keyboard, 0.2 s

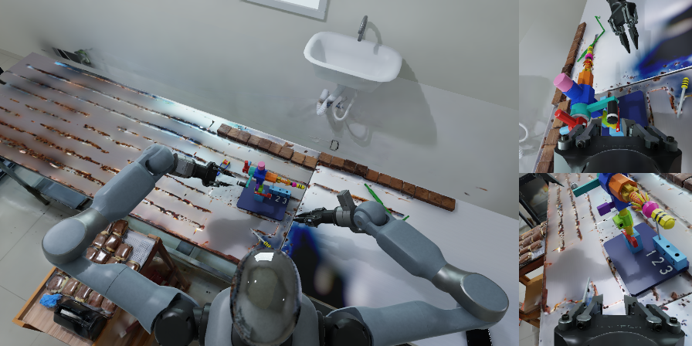R 165 1102 543, -71 65 28, 60 36 71, 28. L -84 1007 648, 78 62 13, -28 52 -80, 29. Camera 1229, 1 83 56, 100 -2 0

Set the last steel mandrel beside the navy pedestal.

R> a20 f15 s14 k2 l8
